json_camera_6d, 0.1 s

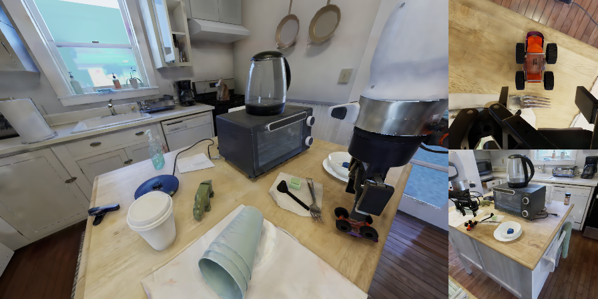R 277 115 302, 9 89 45, -53 42 -74, 75. Camera 351, -7 -88 -47
{"arm": {"position": [0.277, 0.115, 0.302], "rotation": [0.846, 0.173, -0.505, -0.526, 0.425, -0.737], "gripper": 0.075}}

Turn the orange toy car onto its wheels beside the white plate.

{"arm": {"position": [0.275, 0.111, 0.302], "rotation": [0.848, 0.194, -0.493, -0.525, 0.430, -0.735], "gripper": 0.075}}
